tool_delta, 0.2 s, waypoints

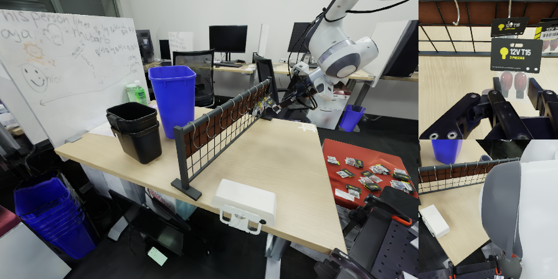R 310 294 722, -56 73 39, 58 0 82, 37. Camera 460, -1 54 84, 100 1 0

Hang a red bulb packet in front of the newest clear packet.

R507494502498499501489
